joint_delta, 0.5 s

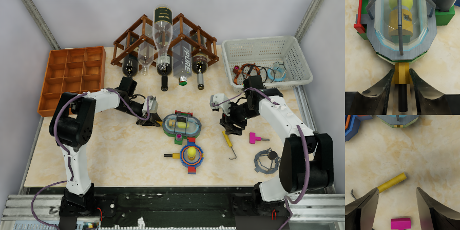R joints 7 85 59 -50 -34 -69, 279 -207 92, 12 58 -80, 98 -19 1, 53. L joints -18 118 70 -29 62 76, 331 59 24, -17 -88 -45, -98 20 -2, 20. Camera -153 -37 957, 48 4 -87, 0 -100 -4

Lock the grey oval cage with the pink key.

R475512519410724421508 L498498496506487489480
